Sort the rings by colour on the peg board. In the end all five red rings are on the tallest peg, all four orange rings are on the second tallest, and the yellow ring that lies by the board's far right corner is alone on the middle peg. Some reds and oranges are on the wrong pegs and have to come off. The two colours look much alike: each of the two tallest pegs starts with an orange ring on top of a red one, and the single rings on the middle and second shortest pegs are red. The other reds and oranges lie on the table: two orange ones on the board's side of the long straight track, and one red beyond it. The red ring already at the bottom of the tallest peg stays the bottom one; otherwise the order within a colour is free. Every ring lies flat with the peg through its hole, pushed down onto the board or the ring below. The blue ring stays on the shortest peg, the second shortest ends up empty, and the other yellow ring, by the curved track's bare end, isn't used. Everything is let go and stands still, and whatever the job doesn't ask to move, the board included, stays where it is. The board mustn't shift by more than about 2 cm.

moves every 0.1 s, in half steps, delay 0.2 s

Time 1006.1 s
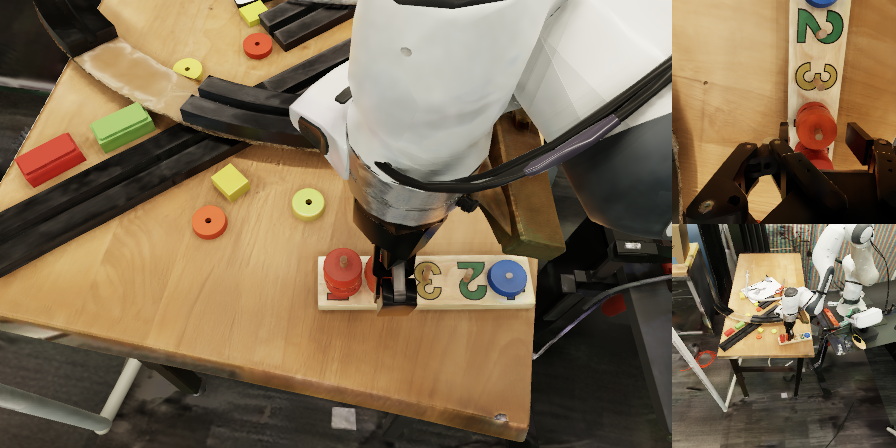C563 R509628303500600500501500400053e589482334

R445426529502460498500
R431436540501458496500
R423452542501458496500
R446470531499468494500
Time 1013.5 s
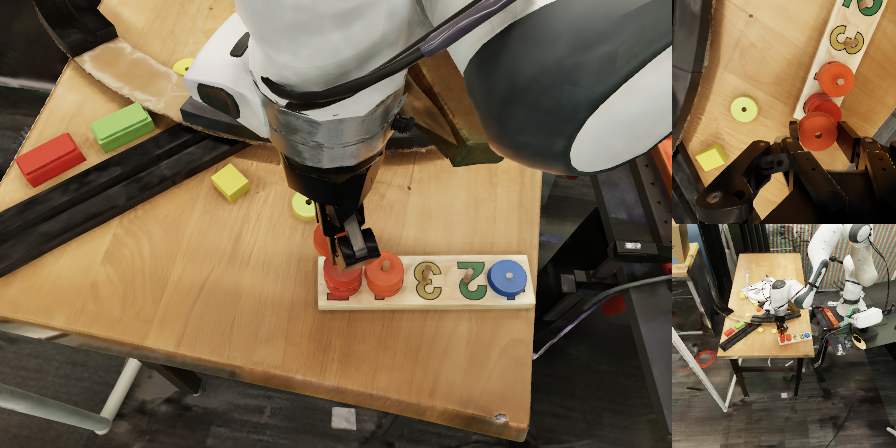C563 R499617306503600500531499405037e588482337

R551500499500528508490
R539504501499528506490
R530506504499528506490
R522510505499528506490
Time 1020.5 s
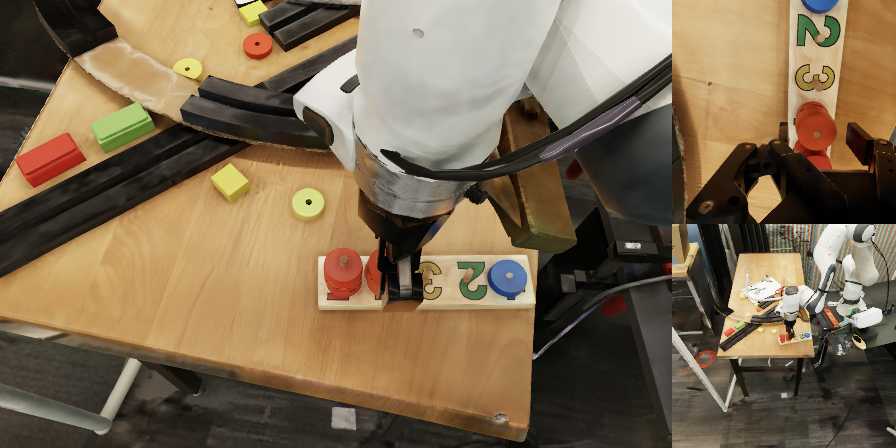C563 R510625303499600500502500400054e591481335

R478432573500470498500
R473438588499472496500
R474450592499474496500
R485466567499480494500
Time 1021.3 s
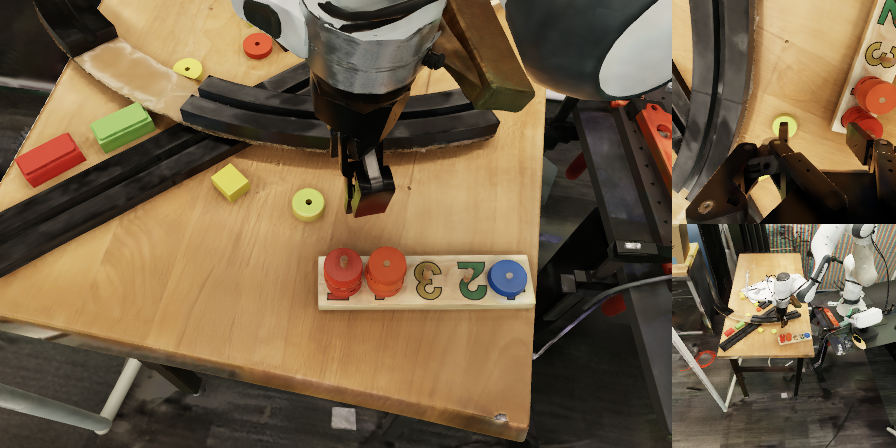C563 R500615321497600502523503403054e594479341

R477486563494482493500
R473490564494480493500
R467494573494478493500
R472498558495482495500
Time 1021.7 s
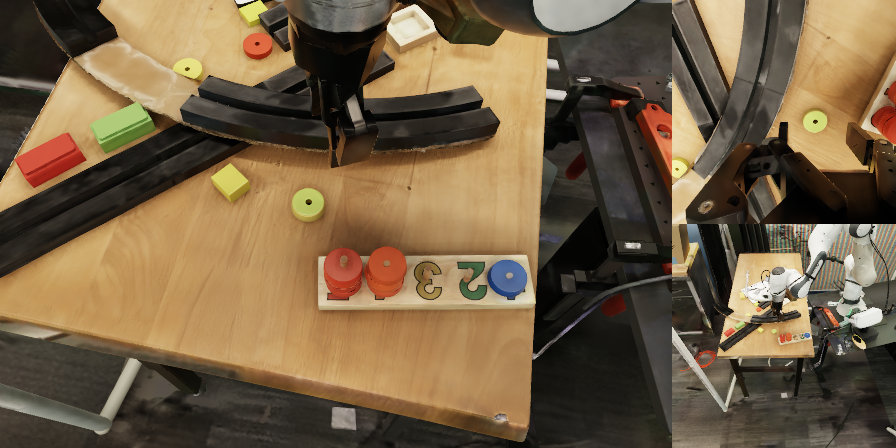C563 R496613332497600502531503405054e593479344

R471502560495482495500
R469504560495480495500
R465504570494478493500
R470502556494482493500
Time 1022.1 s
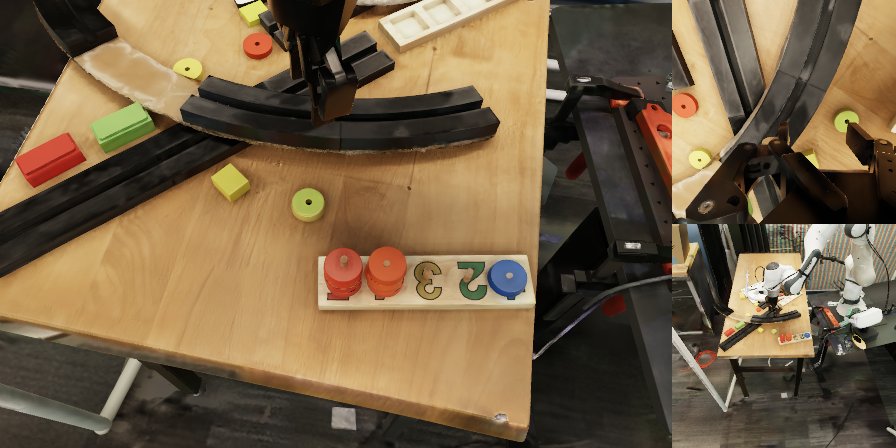C563 R491612343497600503538504408054e591480346

R467506561495480495500
R465508561493480495500
R462510568493478495500
R468508557493482495500
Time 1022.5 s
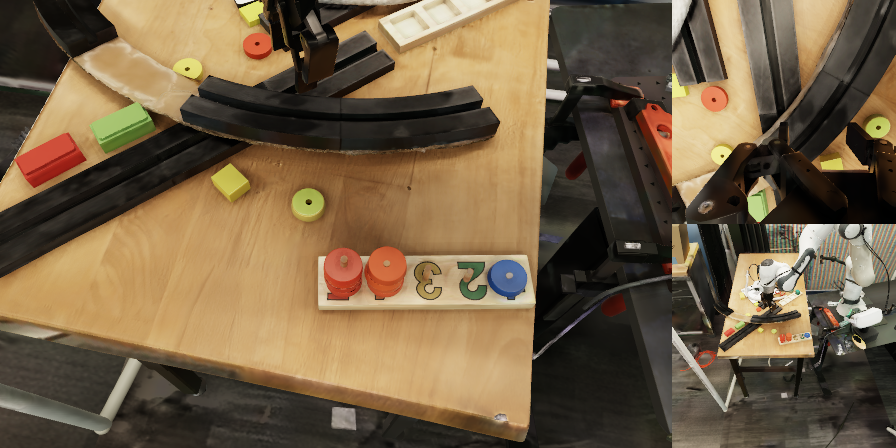C563 R486613354498600503545504411054e587483349

R466514559493480495500
R464518559493480495500
R460522567493478495500
R467518553493482495500
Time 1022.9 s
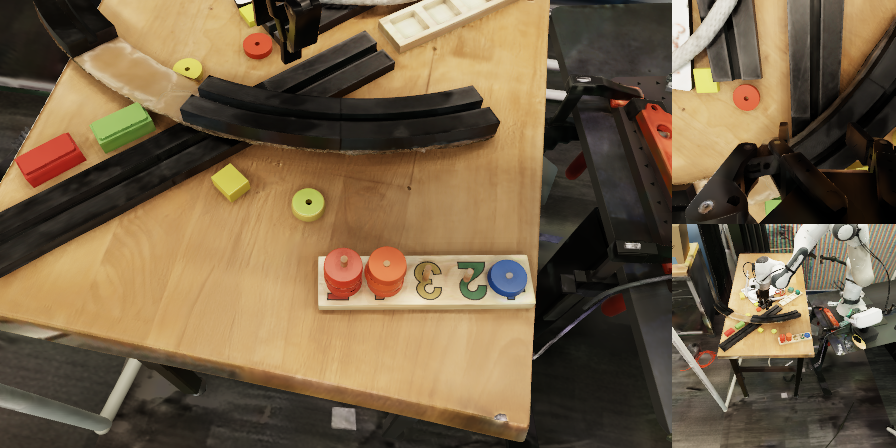C563 R482615365498600503552504415054e582486353

R465528553493480495500
R465538551493478495500
R465542551493476495500
R470554540491476496500
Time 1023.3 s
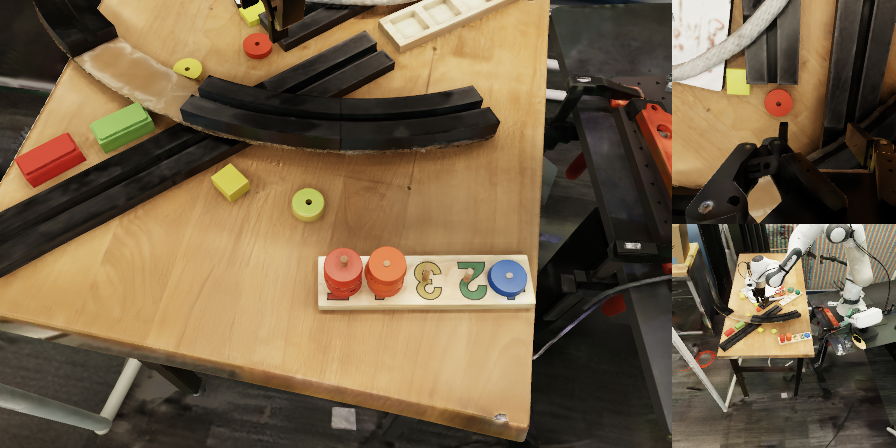C563 R477618375498600504559504419054e577490356

R477556526491476496500
R482554510491478498500
R483540498492482500500
R484532491492486502500
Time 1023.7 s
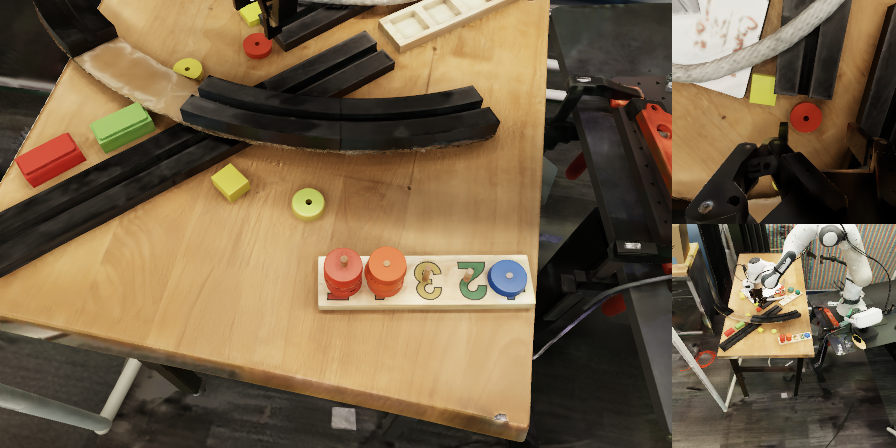C563 R474626383500600503567503425054e572496360

R486526491493490504500
R488522491493492504500
R488520492493494504500
R488518492493496504500
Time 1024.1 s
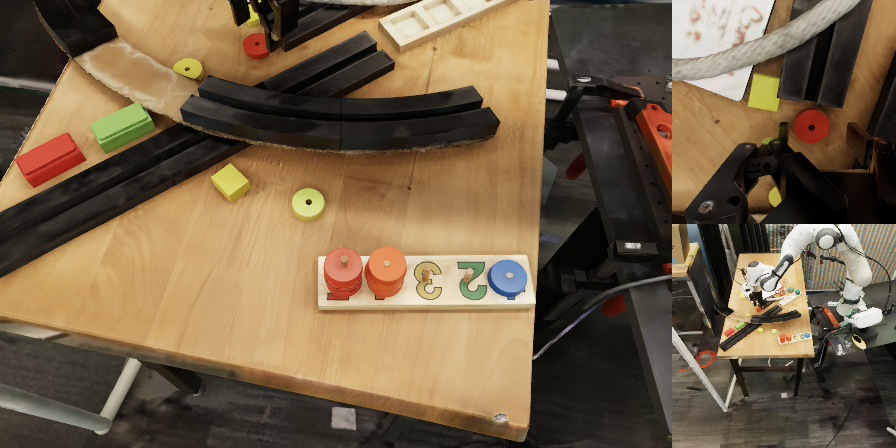C563 R474632383501600503570501429054e568499361

R488512494493496504500
R488512494493496504500
R488514492495496503500
R488512492495496503500
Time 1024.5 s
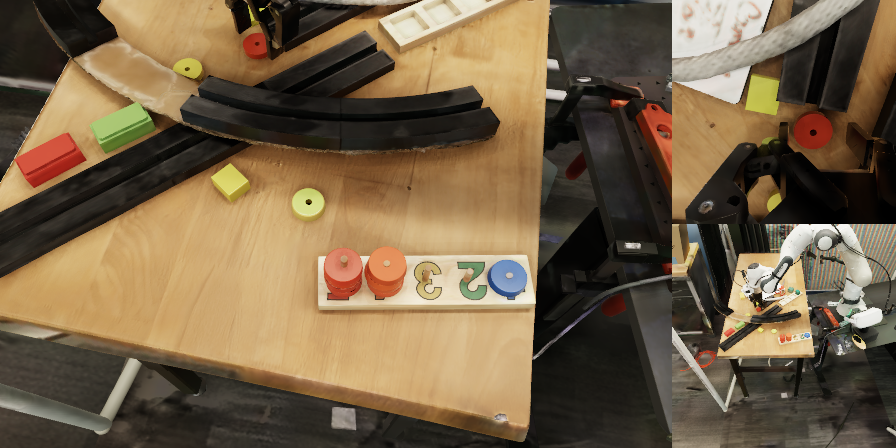C563 R474635383501600503570501429054e567501361

R490508492495496503500
R490504492495496503500
R490500492495496503500
R490498492495496503500
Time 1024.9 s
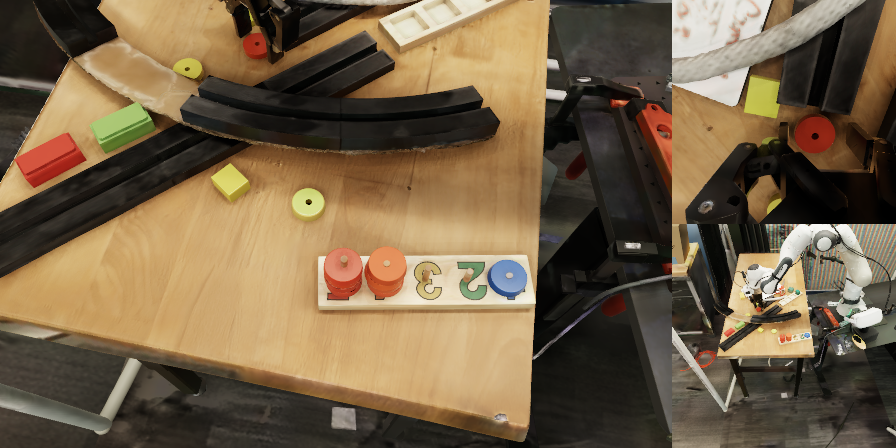C563 R474637383501600503570501429054e566502362

R490498492495496503500
R490500494495496503500
R495500495494498501500
hold
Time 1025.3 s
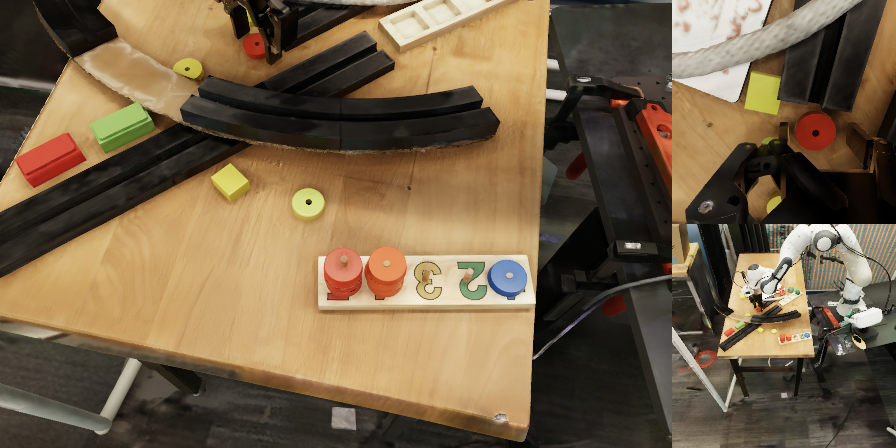C563 R473636383501600502571501430054e566502362

hold
hold
hold
hold
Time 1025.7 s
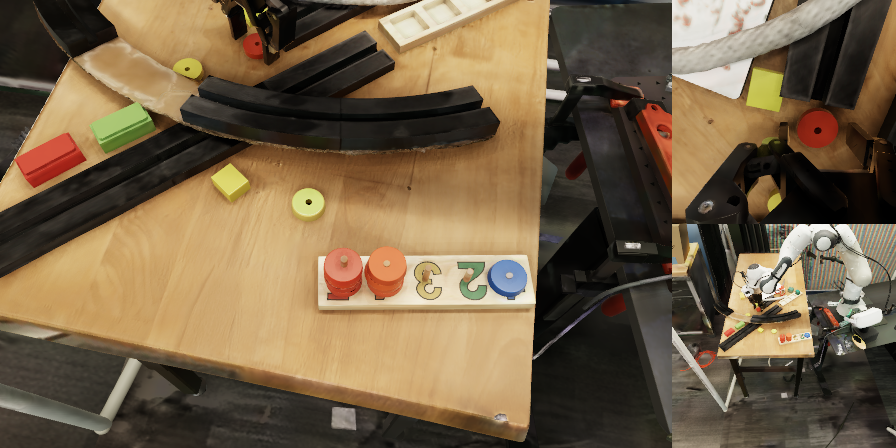C563 R472637382500600500571500430054e566502363

hold
hold
hold
R502500502500500500466
R502500502500500500466
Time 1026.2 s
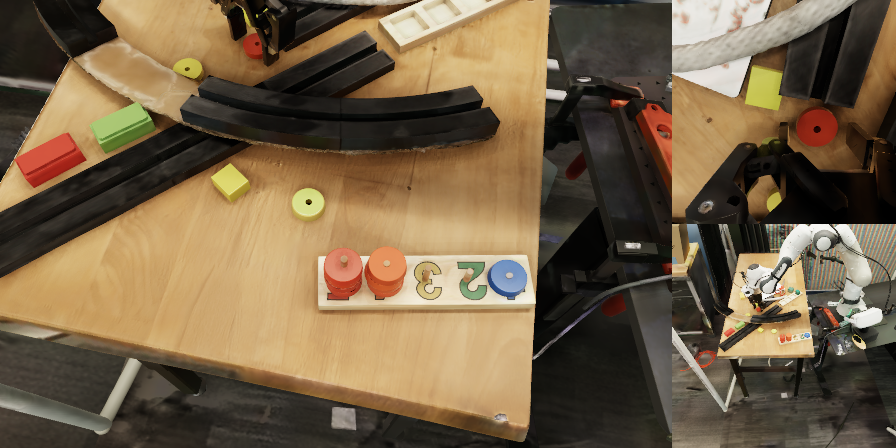C563 R472637382500600500572500430054e566502363

R502500502500500500469
R502500502500500500479
R502500502500500500483
R502500502500500500483
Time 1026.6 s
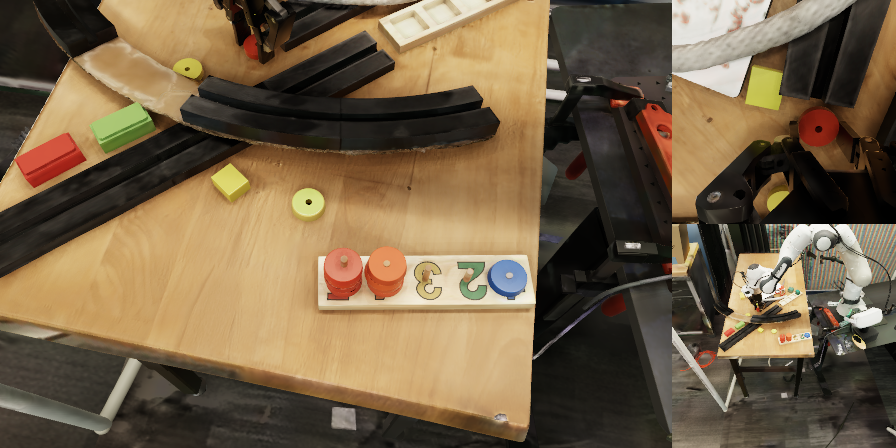C563 R472637382500600500571500430036e566502363

R502500502500500500483
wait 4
R502486500
R502472500
R503442497500508500490
R503410495500518500490
R517392467500526498490
R529384440502532498490
R542404416502532498490
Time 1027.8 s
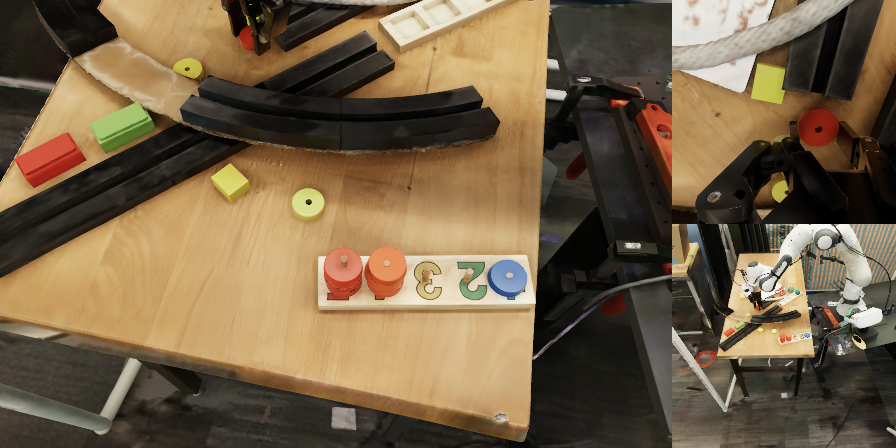C563 R471631382499600499569500428036e568500362

R551428402503528497490
R558446403503528495490
R552466433503522495490
R549472437503522497490
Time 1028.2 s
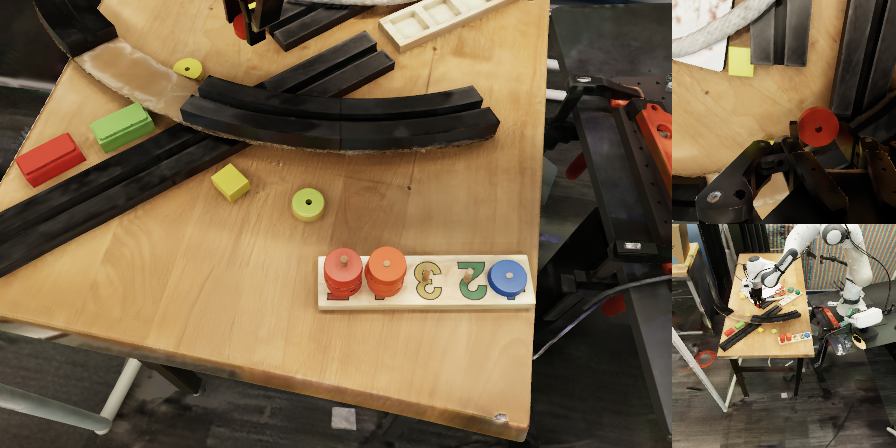C563 R473618371498600499560500420036e575492357

R549474437503522497490
R549472425503524497490
R540474440504520499490
R540474433504520499490
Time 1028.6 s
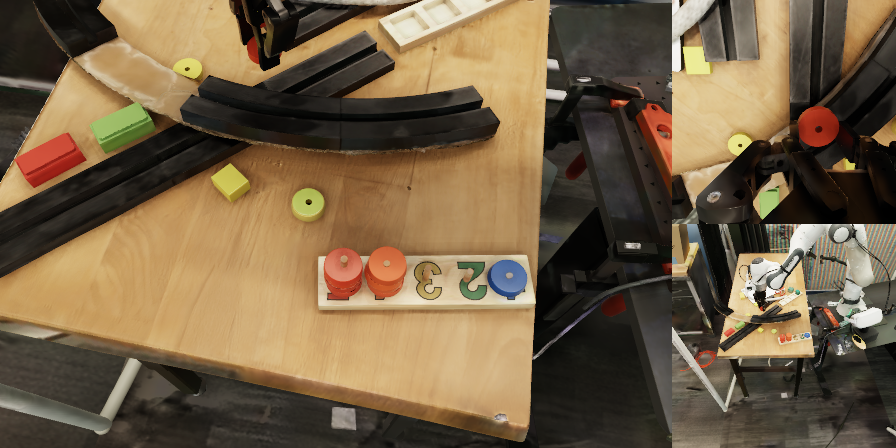C563 R478616360500600499553499415036e579488353

R542476431504522501490
R544478422504524501490
R537480438504520501490
R537482436503520503490
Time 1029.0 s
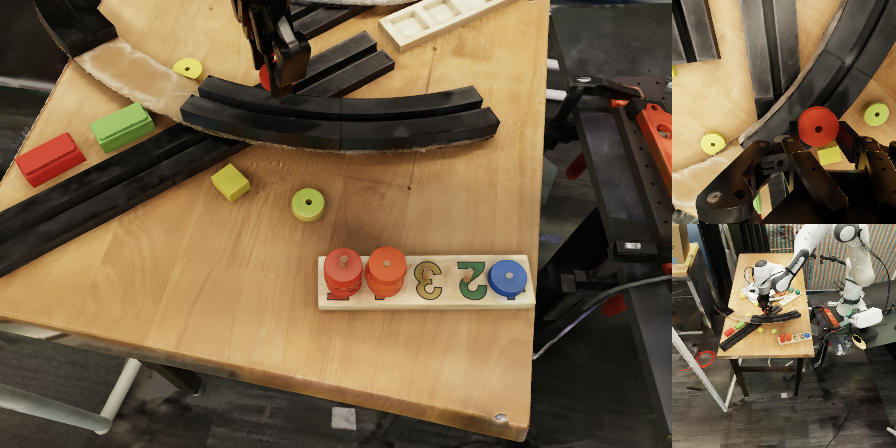C563 R482614349501600498546498411036e583485349

R536484432503522503490
R537486422503524503490
R530486436505520503490
R531488431505520505490
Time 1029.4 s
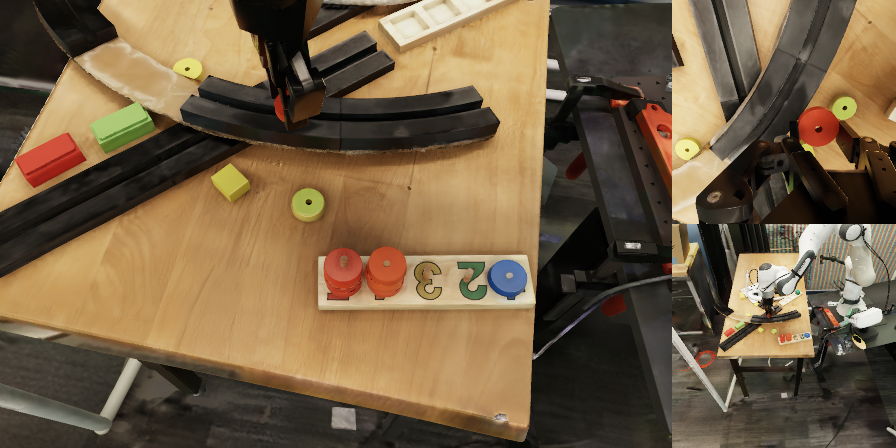C563 R487613338502600498539498408036e586483346

R533490431505522505490
R536492422505522505490
R530490442505518505490
R529492440505520505490
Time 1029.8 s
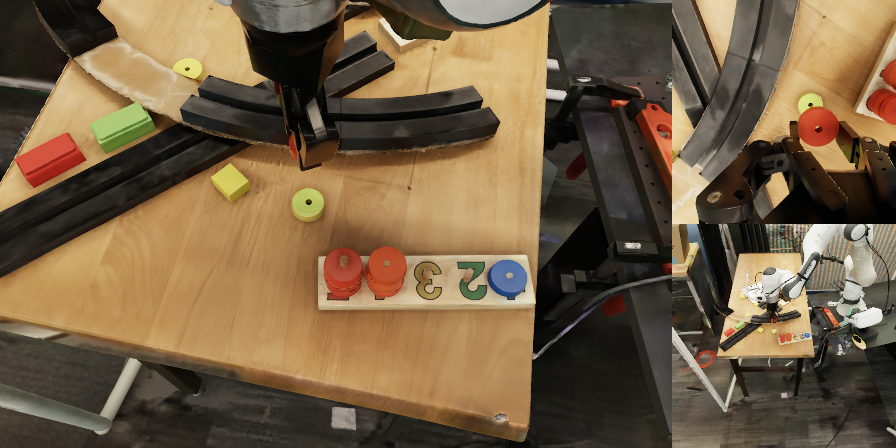C563 R491613326502600498531497405036e588482343

R531496438505522505490
R529498438505522505490
R529502438505522505490
R524502445505522505490
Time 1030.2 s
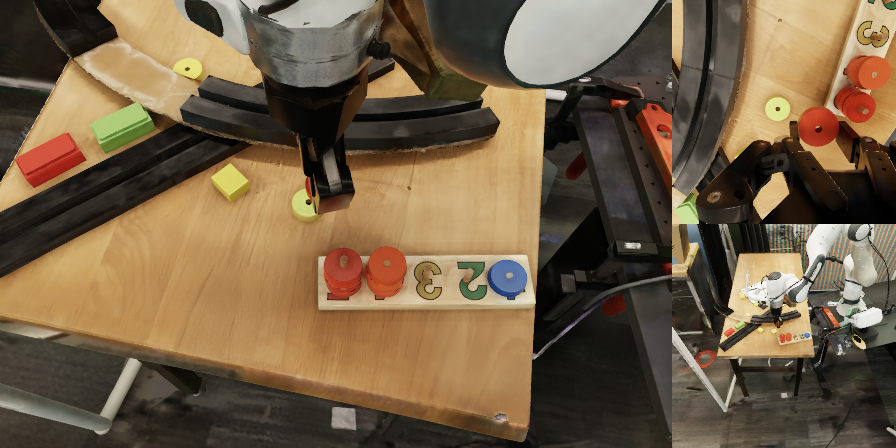C563 R495613316502600498523497403036e589481340

R521504456505522505490
R515502468505518505490
R512508479505518505490
R507512486505518505490
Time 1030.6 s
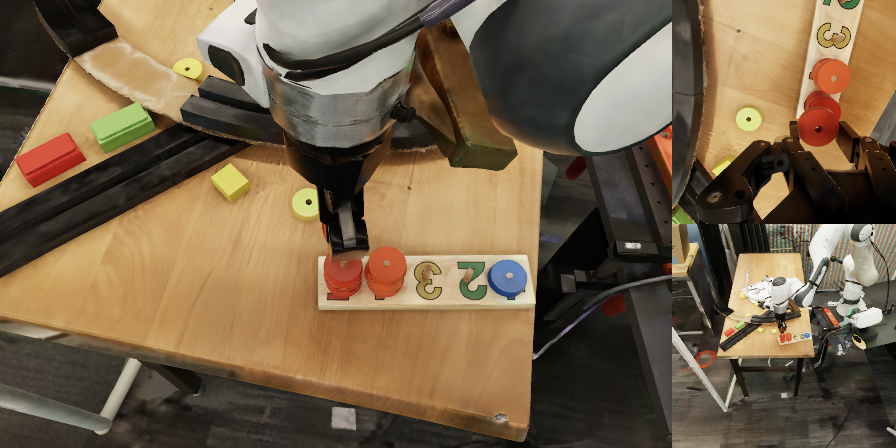C563 R499615306502600497514497401036e590481337

R504514491505518505490
R502516491505516505490
R501516494505514505490
R499518496505512505490
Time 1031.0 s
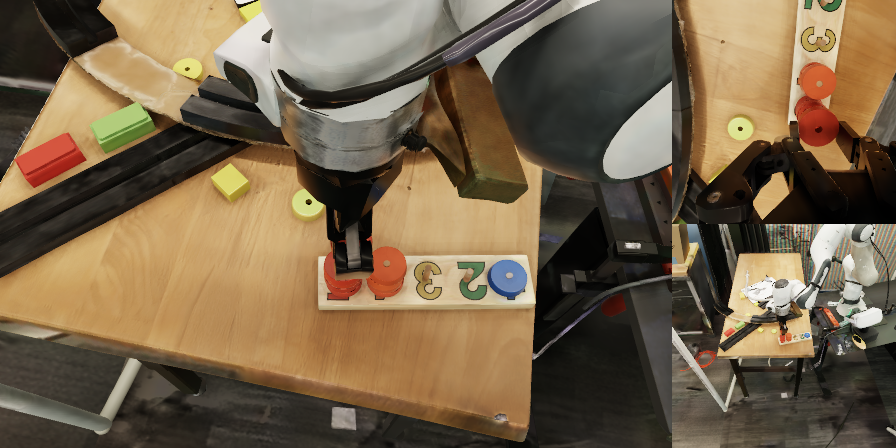C563 R500616304502600497507497400036e590481336

R498520498505508505490
R496516501505506505490
R494512501505504505490
R494506501505504505490
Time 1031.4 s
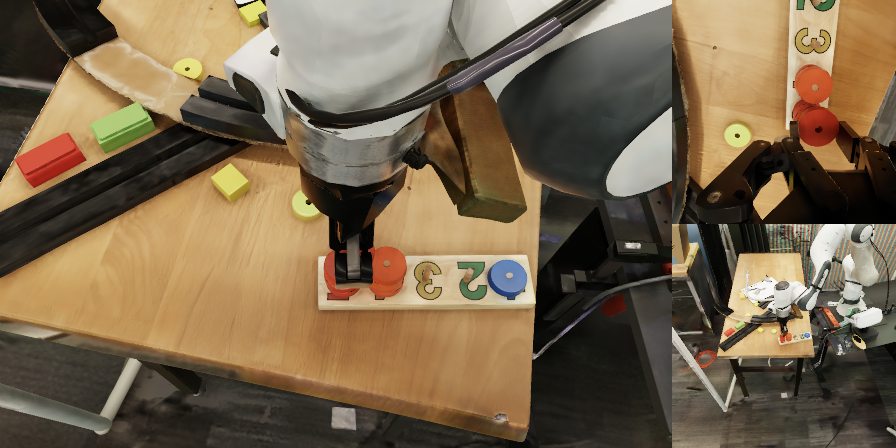C563 R501618303502600498503497400036e589482336

R494502501505504505490
R494502501505504505490
R494502501505504505490
R496502501505504503490
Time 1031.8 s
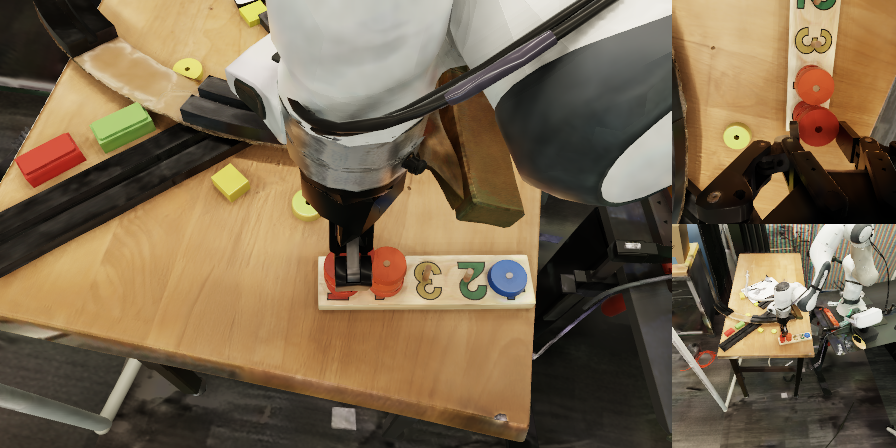C563 R501619303501600498503498400036e589482336

hold
hold
hold
hold
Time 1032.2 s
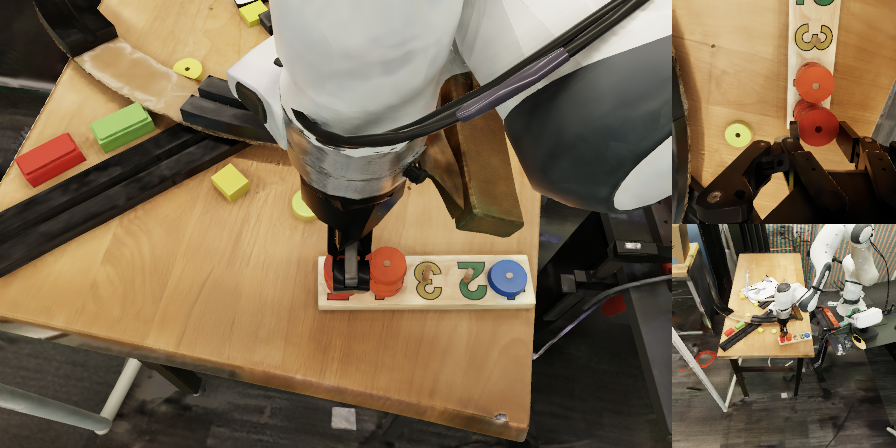C563 R500619303500600500501500400036e588483335

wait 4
R498500498
R494500499
R494500499
R494500499
R493502497
R493502497
R493504497
R494504499
R496504499
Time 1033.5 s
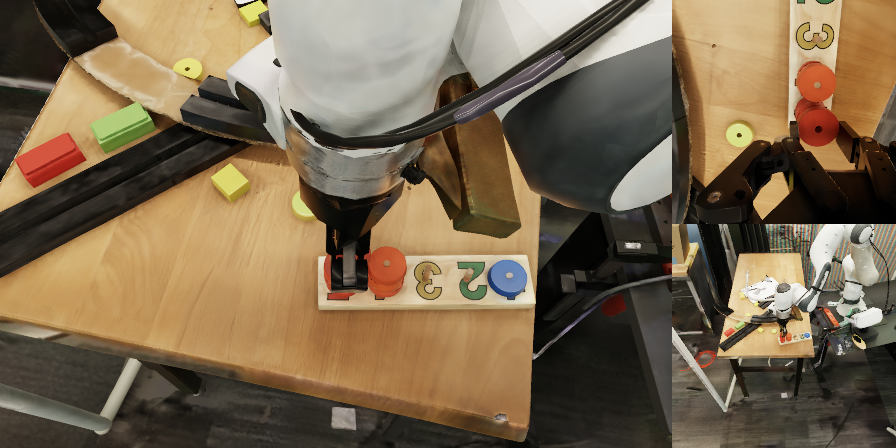C563 R500620303500600500501500400036e588483335

R496504501
hold
hold
R498502500
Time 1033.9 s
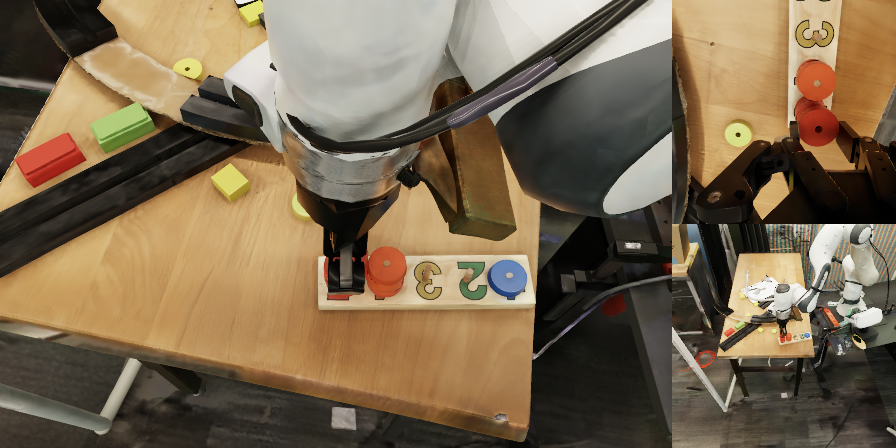C563 R499620303500600500501500400036e587483335

hold
R498504500
R498504500
R500504500
R500504500
R498504500
R498504498
R498506498
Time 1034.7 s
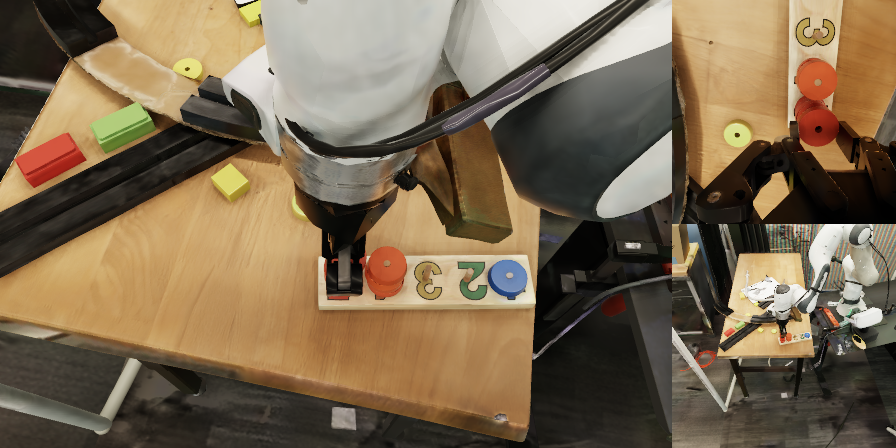C563 R499621303500600500501500400036e587484335

R500510498
R500508498
R500504498
hold
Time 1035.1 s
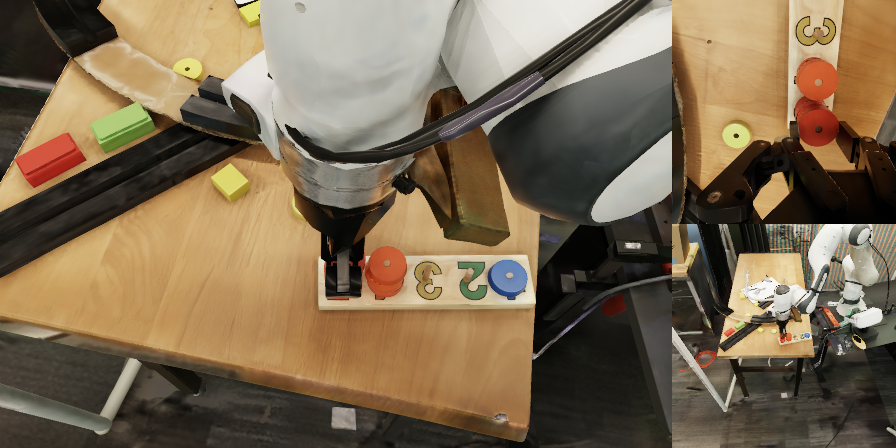C563 R499622303500600500501500400036e586484335

hold
hold
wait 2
R502498500500500500518
R502498500500500500517
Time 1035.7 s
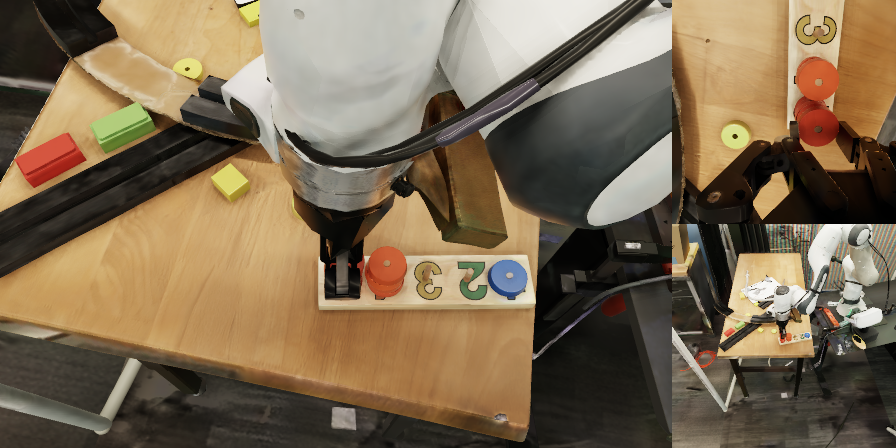C563 R499623303500600500501500400036e586484334

R502498500500500500518
R502498500500500500510
hold
hold
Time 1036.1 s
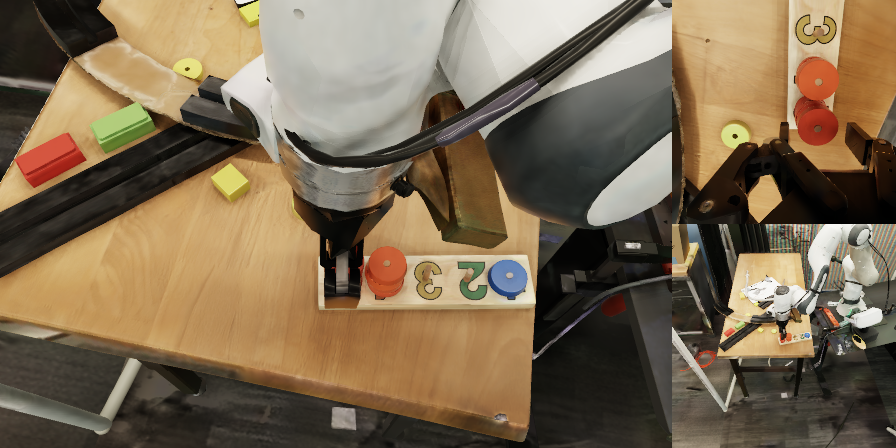C563 R499623303500600500501500400053e586484334

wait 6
R502484500500484500500
R502470502500468500500
R493456524500456500500
R487446550500448498500
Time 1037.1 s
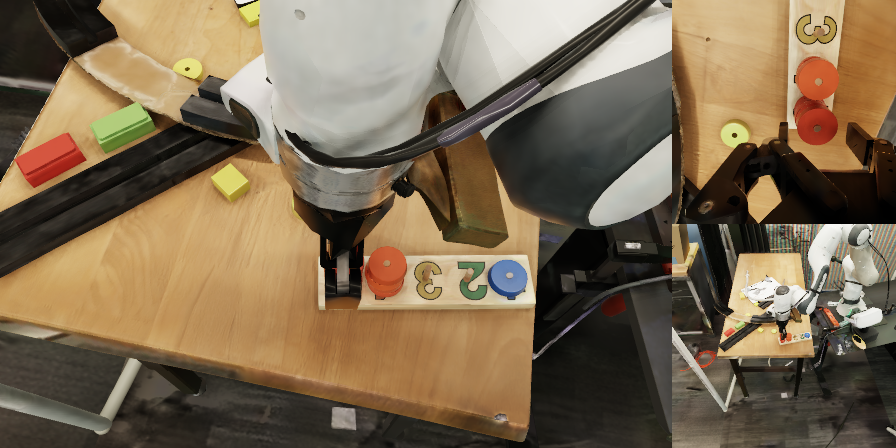C563 R498622302499600500504500400054e586484335

R483460580501452496500
R479476595501456496500
R479494597499458494500
R488502566499470494500
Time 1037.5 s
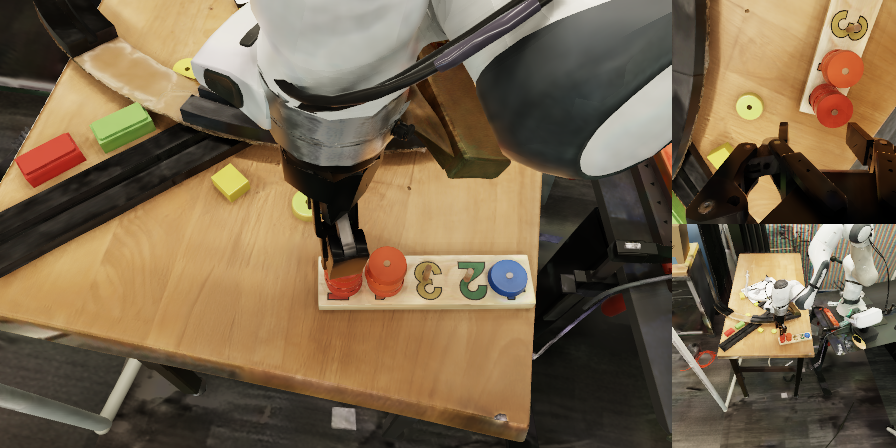C563 R495617309497600501526501403054e588482337

R490524554499468494500
R488546546499464494500
R488552538497464495500
R487568525497464497500
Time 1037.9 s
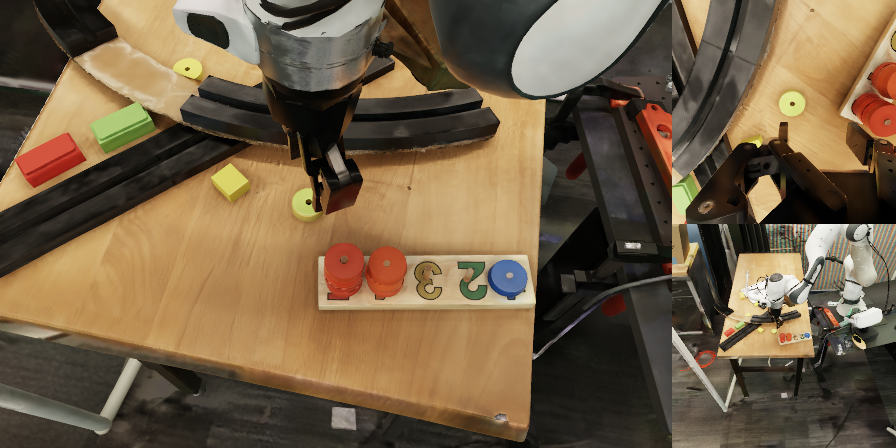C563 R492616321498600501541502409054e588482341

R484570512497464497500
R485570499498466498500
R487556495496472499500
R487548495496480501500
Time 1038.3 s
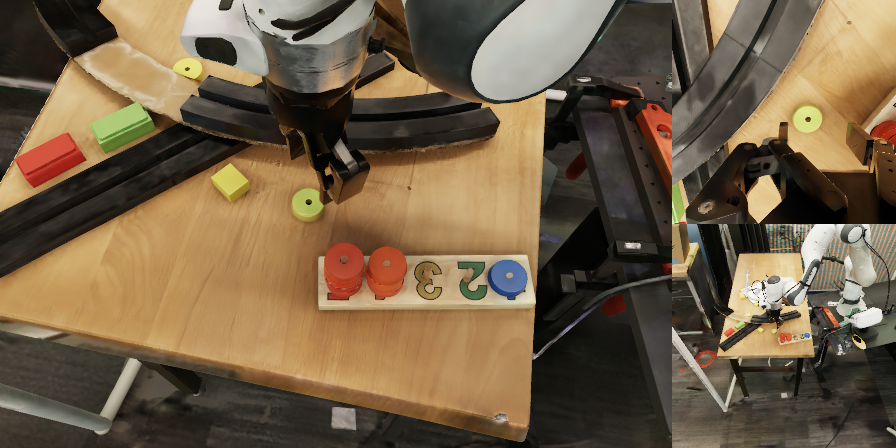C563 R492624326500600502555501417054e583485342

R487540499496488501500
R487534499498492500500
R487532499498494500500
R487530499
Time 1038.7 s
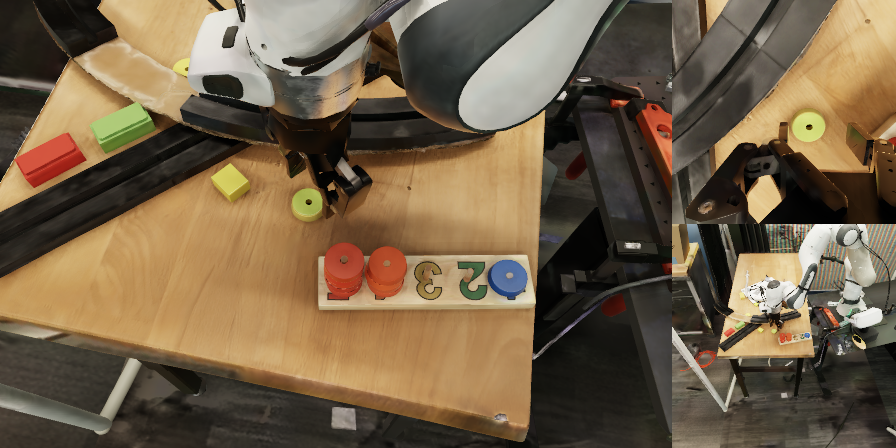C563 R492630326500600501562501421054e579488343

R487526499
R490526500
R490526500
R490524500
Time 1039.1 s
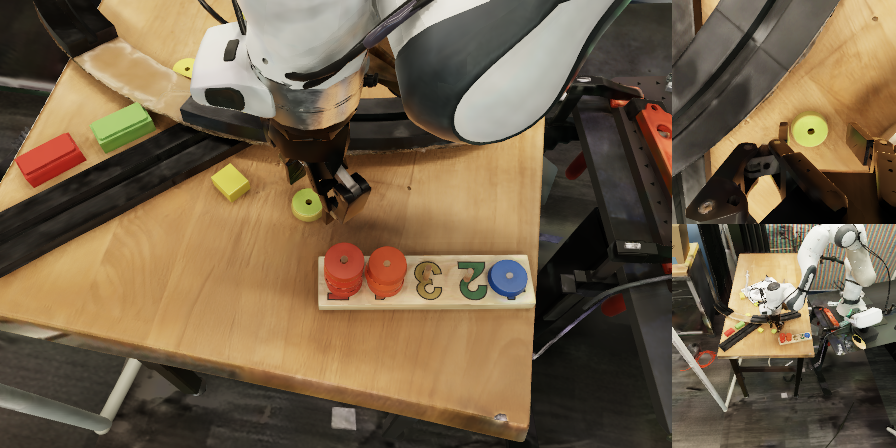C563 R492633326500600501563501422054e577489343

R490520500
R490516500
R490512500
R490510502
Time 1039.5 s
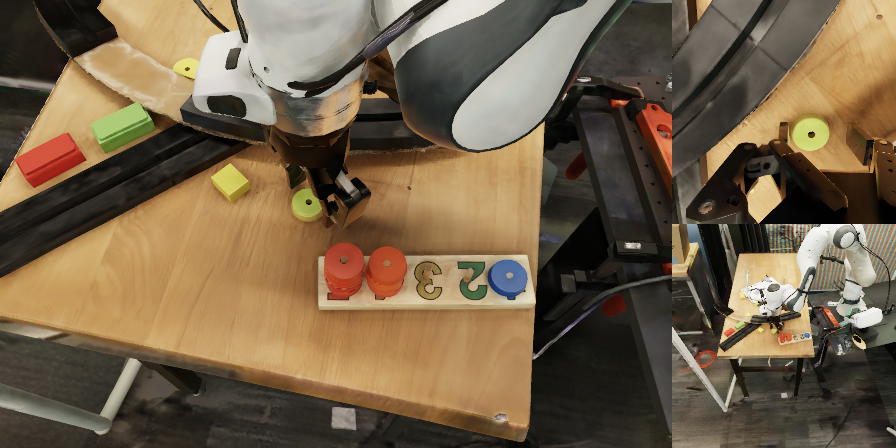C563 R492635325500600501563501422054e576490342

R492510502
R494508501
R496504499
hold
